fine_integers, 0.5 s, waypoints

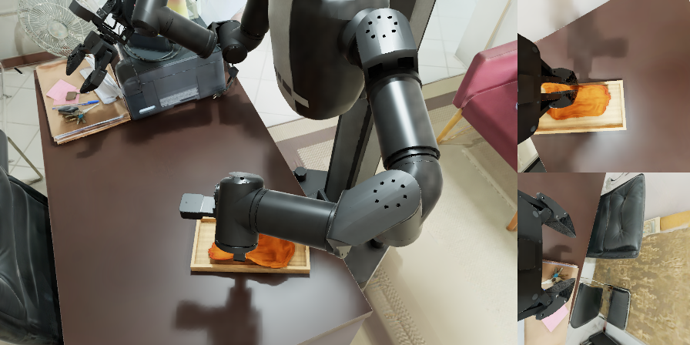R 598 -334 206, 79 21 -57, 27 -96 2, 92. L 322 277 67, 7 -3 -100, -48 -88 -1, 9. Camera 441 716 978, -22 -57 -79, -93 38 -1
59813,-33410,20634,-26689,-3753,-13919,9240,32202,27718,6732,30319,-7778,1091,890

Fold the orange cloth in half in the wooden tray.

59813,-33410,20634,-26689,-3753,-13919,9240,29855,22151,7807,30548,-6679,1146,0
